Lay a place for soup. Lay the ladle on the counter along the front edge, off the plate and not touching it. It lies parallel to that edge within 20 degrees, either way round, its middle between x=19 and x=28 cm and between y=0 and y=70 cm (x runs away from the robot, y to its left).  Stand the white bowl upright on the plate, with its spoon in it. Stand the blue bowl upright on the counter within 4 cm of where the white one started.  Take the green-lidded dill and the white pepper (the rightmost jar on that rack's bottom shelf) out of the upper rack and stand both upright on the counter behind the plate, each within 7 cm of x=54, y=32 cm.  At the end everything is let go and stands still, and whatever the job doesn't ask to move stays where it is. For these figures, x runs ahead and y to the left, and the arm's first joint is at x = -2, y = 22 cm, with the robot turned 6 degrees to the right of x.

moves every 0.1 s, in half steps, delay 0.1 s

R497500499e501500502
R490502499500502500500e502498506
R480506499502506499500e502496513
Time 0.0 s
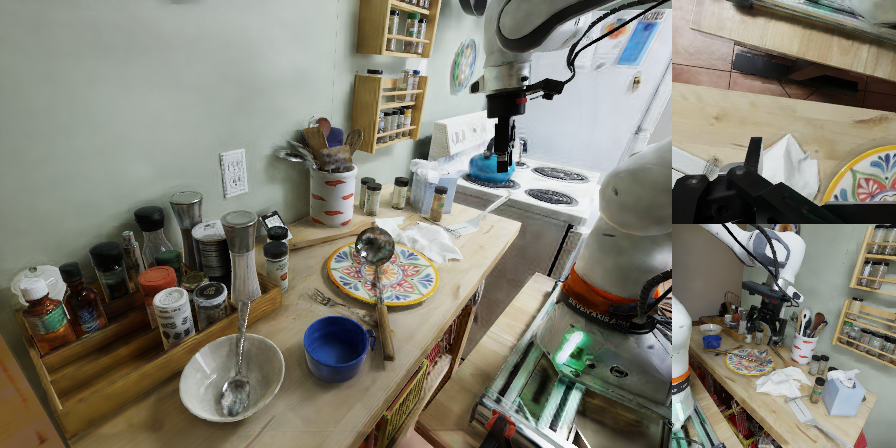C526 R600551426518596481447493415089e648458339

R463510498503510501500e503494522
R447514496504516499500e505492533
R432520494504520499500e504490543
R420524491504524499500e502488551
R410528487504528499500e500486558
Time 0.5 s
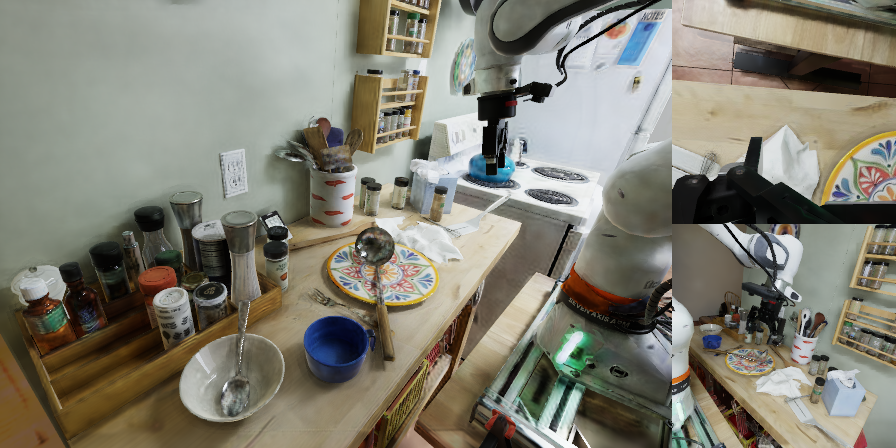C526 R592553425518597482440496420089e648457344

R403530480506530498500e496486560
R397530474506534498500e491486563
R393532468506536498500e488486565
R388532461506538498500e482486567
R388534454506540498500e476486569
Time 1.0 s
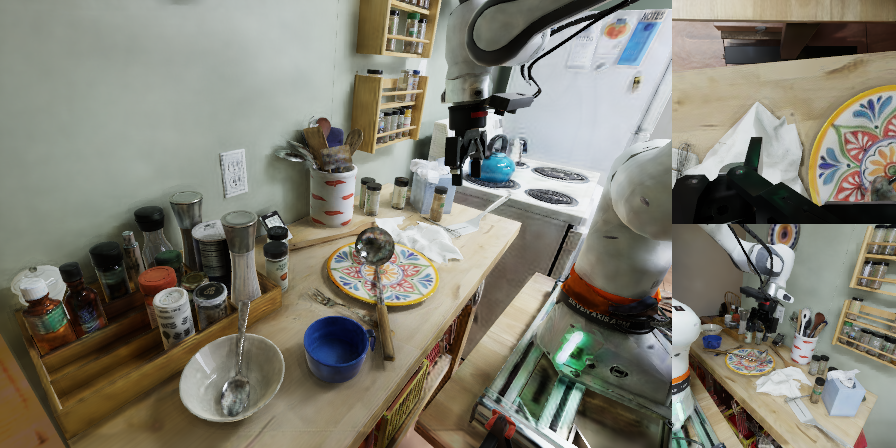C526 R574559420516597483426500433089e647455354

R388536446505542497500e467486567
R388536439505544497500e462486566
R391538433504546495500e455488563
R395538428504546495500e449488557
R399536423506546494500e446490552
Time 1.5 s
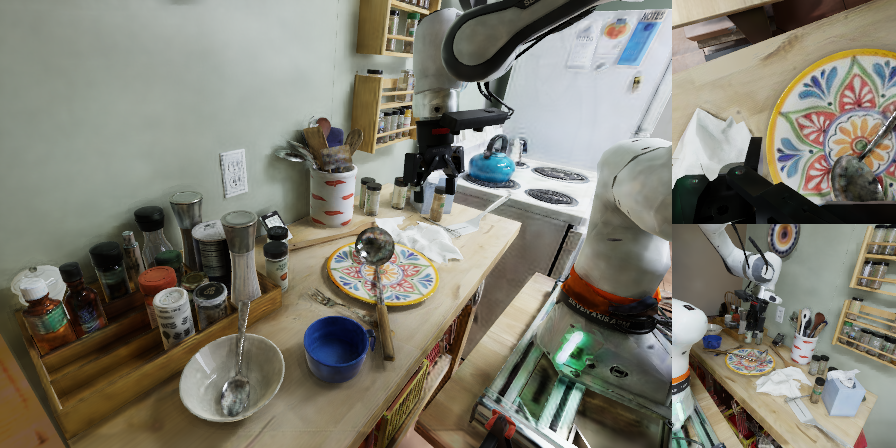C526 R556565409514598484413504451089e642453363

R405534421506546494500e441490546
R412534417506546494500e440492539
R419532417506544494500e440494532
R427532418506542494500e439494528
R434530421504540495500e440496522
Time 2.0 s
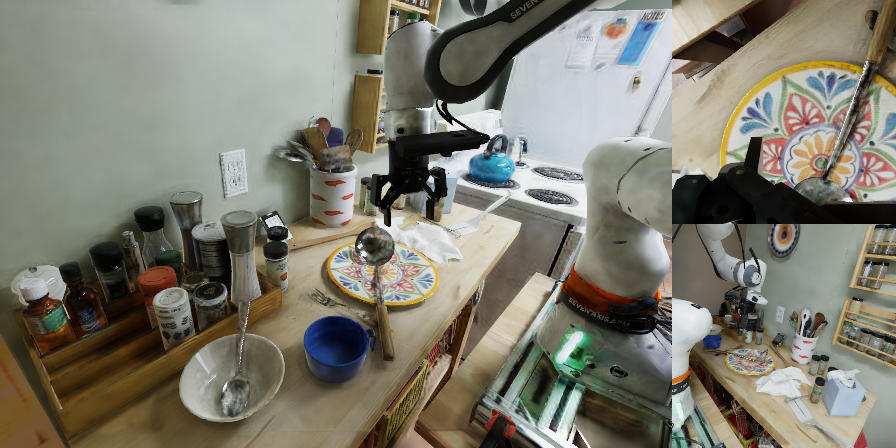C526 R540573392513598485403510479089e633452371

R441528424504538495500e443496516
R447524430504536495500e446498512
R453522435504532495500e451498509
R460518443502528496500e457498504
R467516453501524497500e463500502
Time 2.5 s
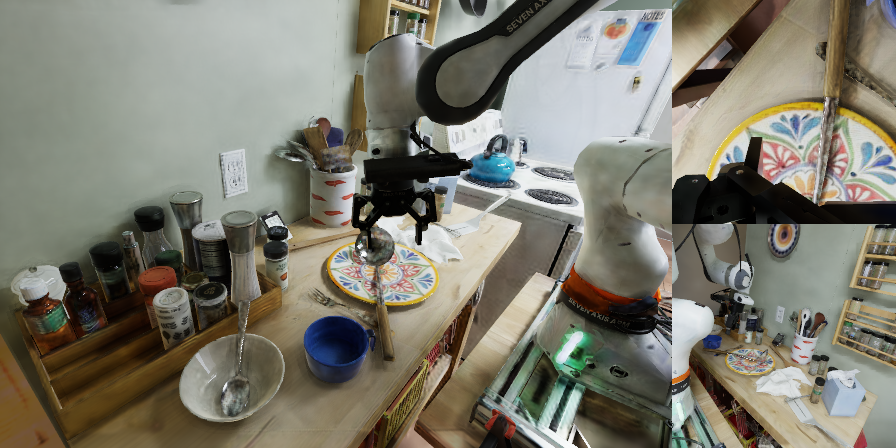C526 R532578378513598486401513499089e626451373

R474510464501520497500e471500500
R479506475500516500500e479500502
R484502487500510500500e487500502
R487498492498506501500
R489498495
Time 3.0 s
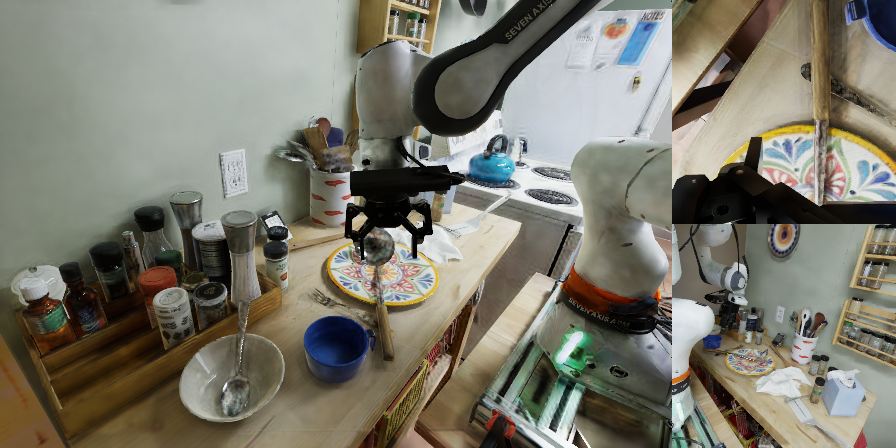C526 R530580374513598486401514506089e622451373

R489496495
R489496495
R489496495
R491498497
R493500497
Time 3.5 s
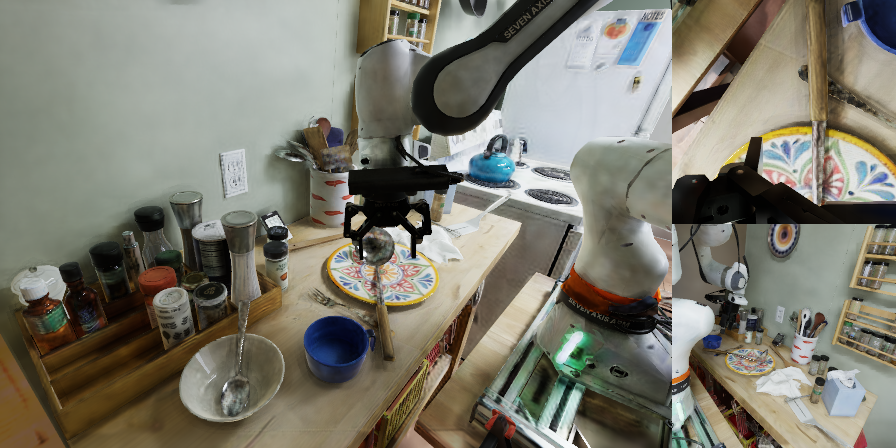C526 R529579373512598485401513507089e622451373

hold
hold
hold
hold
hold
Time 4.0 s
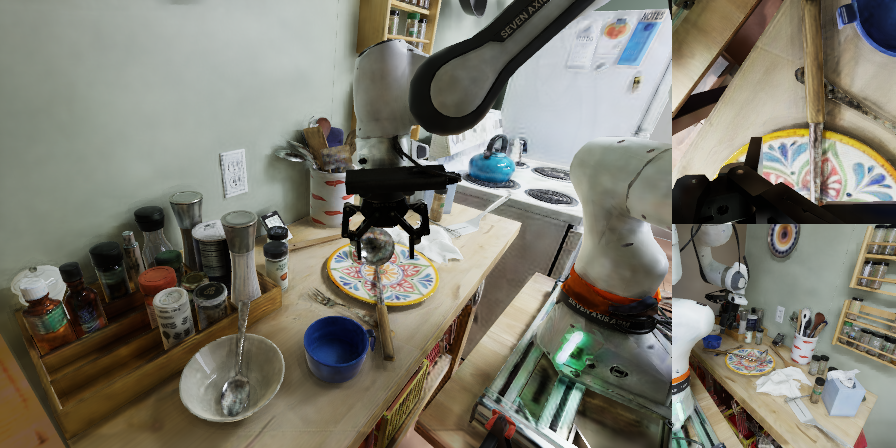C526 R528579373512598485401514508089e621451373

hold
R503520501504498499460
R503542501509496499460
R504564499513492498460
R508578502515490497468
R509582503518488498478
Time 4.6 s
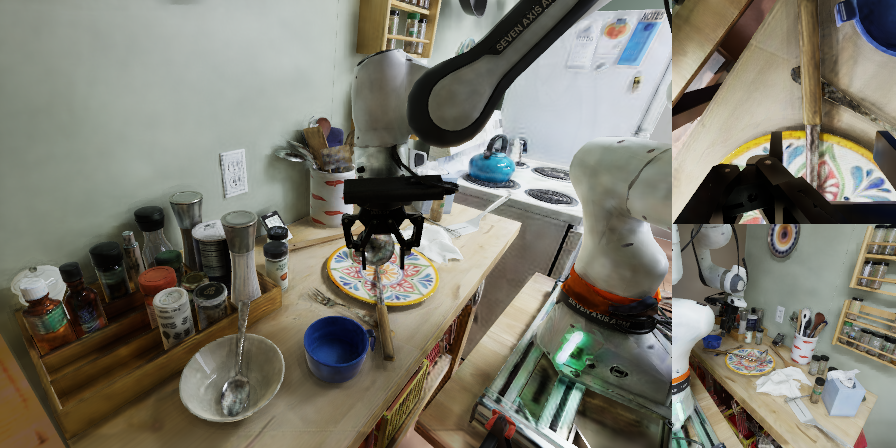C526 R528584373512598487401513507059e617451372

R511582505518488498489
R511578505518490498500
R511574502515490497500
R511554502511492498500
R511546502508494497500
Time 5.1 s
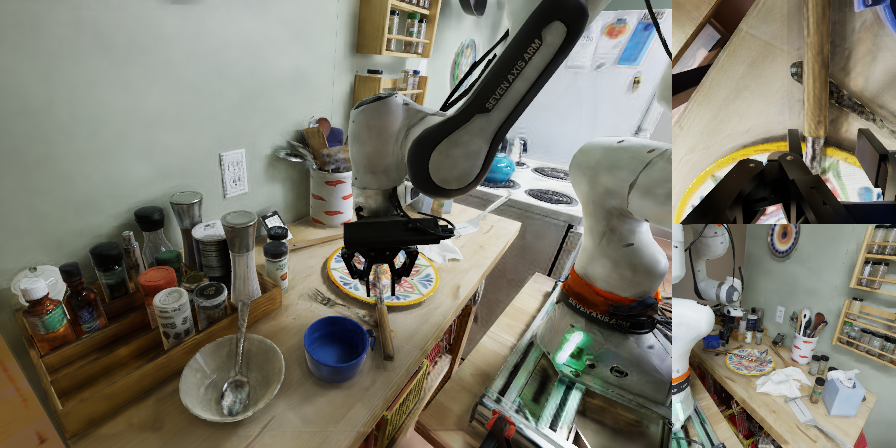C526 R528599373514599497401514503043e605452368

R511540502506496498500
R511538502504496499500
R510528501
R511526498
R511522495
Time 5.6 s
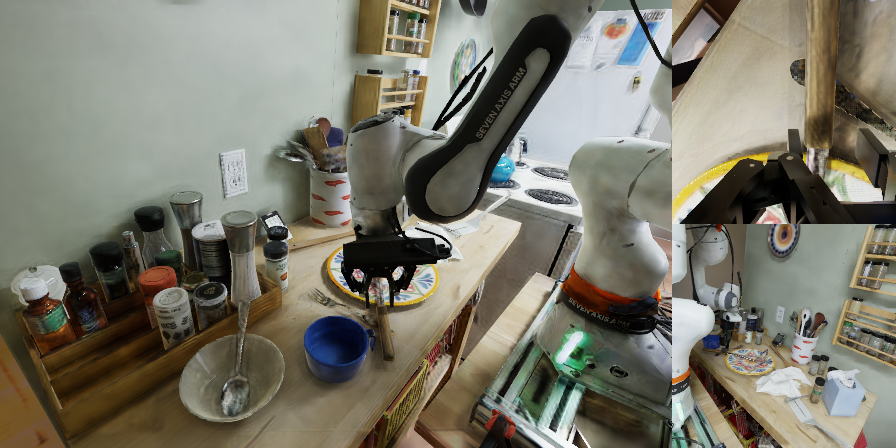C526 R529605374514599500401514502043e599454366

R513522494
R513522494
R513524494
R512522492
R512518492
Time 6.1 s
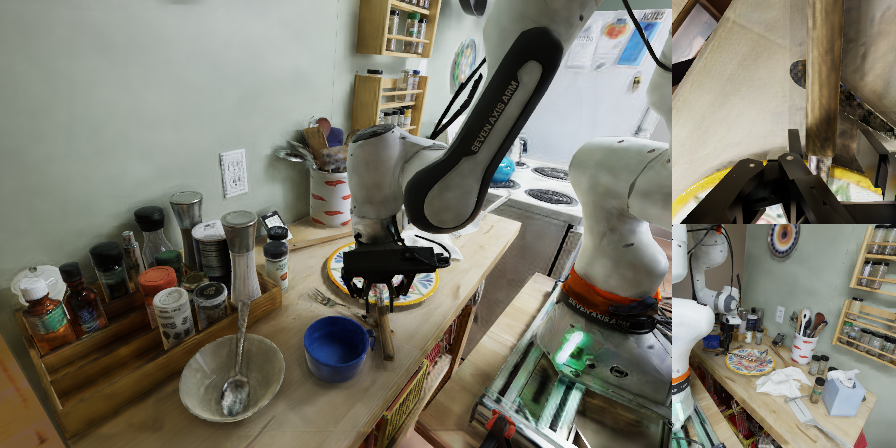C526 R529609374514599500401514503043e595455365

R512512492
R510506493498494501500
R510502493498494501500
R510500493498494501500
R511500495498494501500
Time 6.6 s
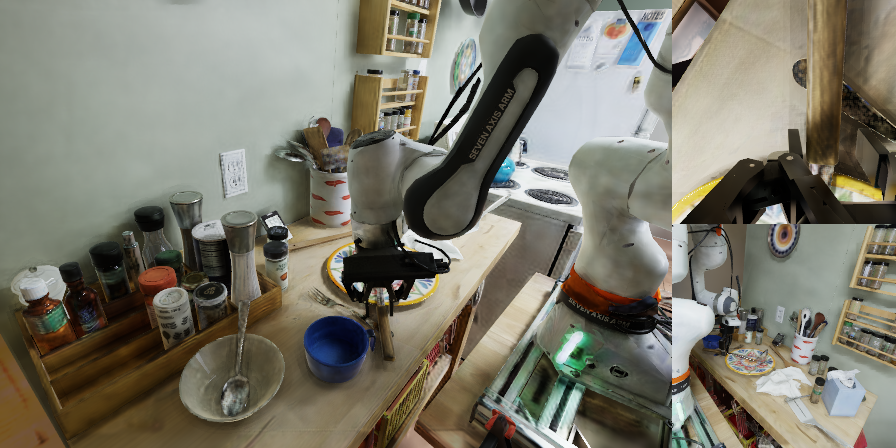C526 R529610374514599501401514503043e594455365

R508498497
R504496499
R503494501
R501494502
R501494502
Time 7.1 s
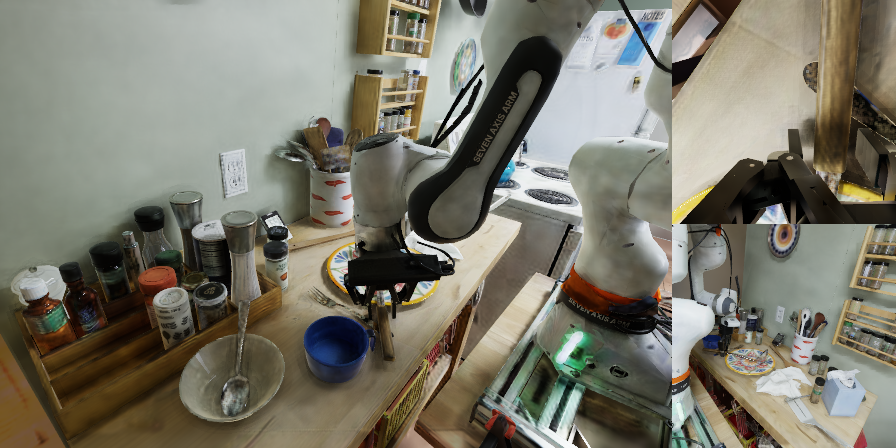C526 R530611373514599501401514501043e594455365

R501496502
hold
hold
hold
hold
